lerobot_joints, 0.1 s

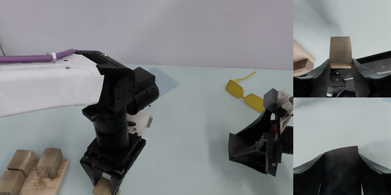R joints -6 95 42 4 -69 -46, 337 -189 96, 32 91 -27, 94 -34 -1, 61. L joints -41 108 84 -67 0 -17, 228 93 95, -1 0 -100, -40 -92 1, 38. Camera -34 7 565, 75 3 -67, 5 -100 1
{"right_j1.pos": -6.2, "right_j2.pos": 95.3, "right_j3.pos": 42.2, "right_j4.pos": 3.7, "right_j5.pos": -69.3, "right_j6.pos": -46.3, "right_grip.pos": 70, "left_j1.pos": -41.4, "left_j2.pos": 107.9, "left_j3.pos": 84.0, "left_j4.pos": -67.0, "left_j5.pos": 0.3, "left_j6.pos": -17.1, "left_grip.pos": 44}

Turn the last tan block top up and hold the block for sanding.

{"right_j1.pos": -6.2, "right_j2.pos": 95.3, "right_j3.pos": 42.2, "right_j4.pos": 3.7, "right_j5.pos": -69.3, "right_j6.pos": -46.3, "right_grip.pos": 49, "left_j1.pos": -44.1, "left_j2.pos": 100.6, "left_j3.pos": 77.6, "left_j4.pos": -53.2, "left_j5.pos": -1.9, "left_j6.pos": -7.5, "left_grip.pos": 0}
